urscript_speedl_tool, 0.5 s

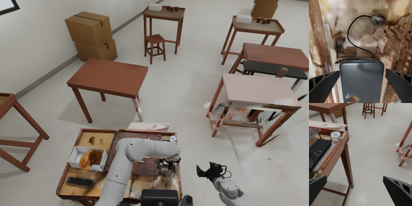R 343 1047 409, -20 58 79, 97 3 22, 89. L 120 1149 478, 0 99 17, -100 0 2, 86. Camera 1205, 1 74 68, 100 -2 0

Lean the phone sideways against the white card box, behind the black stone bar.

speedl(in_tool([0.000, 0.000, 0.000, 0.00, 0.00, 0.00]), a=5) # right
rq_move(2) # right
speedl(in_tool([0.000, 0.000, 0.018, 0.00, 0.00, 0.00]), a=5) # left
rq_move(9) # left
